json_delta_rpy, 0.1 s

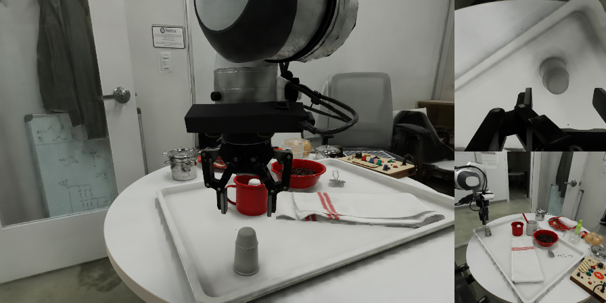R 433 293 114, -1 0 -100, 64 77 -1, 65. Camera 117 497 310, 85 -46 -26, -48 -87 -3

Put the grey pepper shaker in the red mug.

{"arm": {"position": {"x": 1.0, "y": 0.1, "z": -9.6}, "grip": 0.78}}
